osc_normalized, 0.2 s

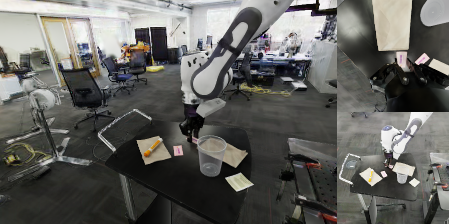R 565 -65 29, -2 1 -100, 37 93 0, 33. Camera 370 540 443, 41 -81 -42, -90 -43 -5

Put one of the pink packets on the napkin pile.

[-0.299, 0.026, -0.003, -0.004, 0.000, -0.301, 0.99]
